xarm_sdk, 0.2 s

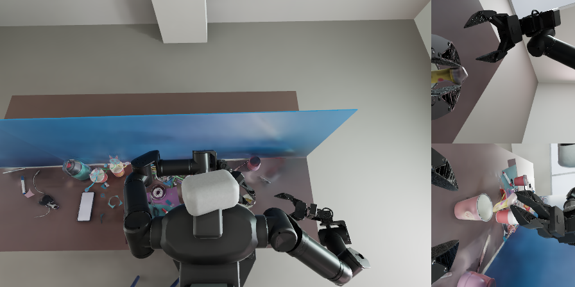R 138 -311 109, 30 90 -31, 95 -31 0, 77. L 145 -194 173, -61 -61 -50, -71 71 0, 29. Camera -16 -28 1380, 36 0 -93, -1 -100 -1
right.set_servo_cartesian([137.6, -311.4, 108.6, -179.7, -72.0, 71.5])
right.set_gripper_position(707)
left.set_servo_cartesian([144.5, -193.5, 173.5, -179.9, -60.0, -135.0])
left.set_gripper_position(262)

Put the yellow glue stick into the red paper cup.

right.set_servo_cartesian([137.4, -311.2, 108.6, -179.7, -72.0, 71.4])
right.set_gripper_position(709)
left.set_servo_cartesian([146.1, -193.4, 157.1, -179.8, -60.0, -135.1])
left.set_gripper_position(204)
